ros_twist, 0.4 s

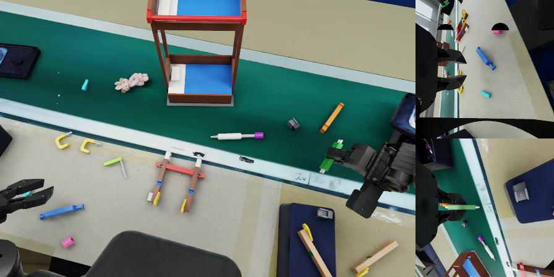R 482 -331 108, 38 20 -91, 21 93 29, 14. L 192 464 75, 60 -28 -75, 31 95 -11, 38. Camera 126 -43 881, 38 10 -92, 25 -97 0

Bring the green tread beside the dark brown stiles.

right_twist: {linear: {x: -0.067, y: 0.269, z: -0.001}, angular: {x: 0.06, y: 0.10, z: -0.26}}
right_gripper: {position: 0.000}
left_twist: {linear: {x: -0.096, y: 0.198, z: -0.037}, angular: {x: 0.17, y: -0.25, z: -0.08}}
left_gripper: {position: 0.039}
